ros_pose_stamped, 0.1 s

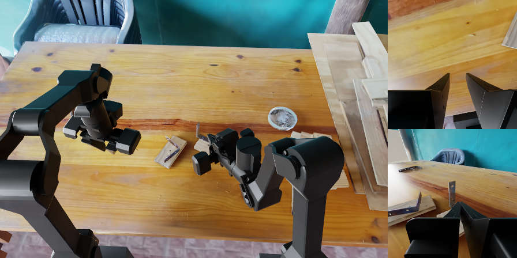R 368 -35 52, 81 53 -26, 55 -83 0, 0. L 295 237 81, 0 0 -100, -26 -97 0, 25. Camera -115 -11 739, 60 3 -80, 5 -100 0
right_pose: {position: {x: 0.3676, y: -0.0351, z: 0.0516}, orientation: {x: -0.759, y: -0.227, z: -0.584, w: 0.177}}
right_gripper: {position: 0.0000}
left_pose: {position: {x: 0.2951, y: 0.2371, z: 0.0806}, orientation: {x: -0.992, y: 0.130, z: 0.001, w: 0.002}}
left_gripper: {position: 0.0252}

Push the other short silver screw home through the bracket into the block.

right_pose: {position: {x: 0.3308, y: -0.0571, z: 0.0747}, orientation: {x: -0.760, y: -0.231, z: -0.582, w: 0.175}}
left_pose: {position: {x: 0.2952, y: 0.2371, z: 0.0805}, orientation: {x: -0.992, y: 0.129, z: 0.000, w: 0.002}}
left_gripper: {position: 0.0257}
